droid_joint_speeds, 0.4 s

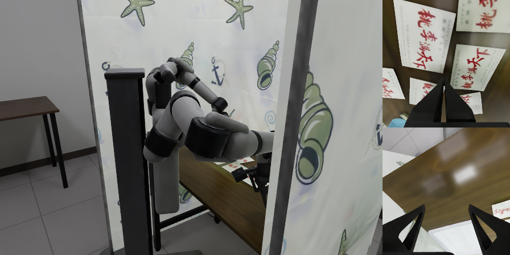R joints -60 83 -60 -127 -30 -52 -67, 342 -214 80, -2 -1 -100, 2 100 -1, 89. L joints -97 67 -110 -110 44 39 -32, 363 276 26, 6 -5 -100, -91 -42 -3, 3. Torso joints 467. Base. Camera -22 -947 616, 15 93 -34, 99 -16 0

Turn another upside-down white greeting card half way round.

[0.00, 0.00, 0.00, 0.00, 0.00, 0.00, 0.00, 0.01, 0.01, 0.00, 0.00, 0.01, 0.00, 0.00, 0.01, 0.98, 0.000, 0.000, 0.000, 0.000]
